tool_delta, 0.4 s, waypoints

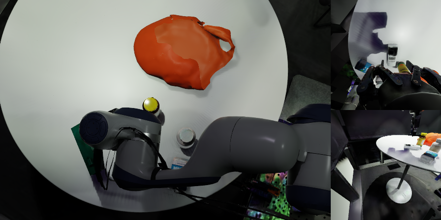R -107 1396 178, 16 98 8, -38 -1 93, 79. Camera 1494, 0 98 18, 100 0 0

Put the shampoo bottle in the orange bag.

R510499509501500499499
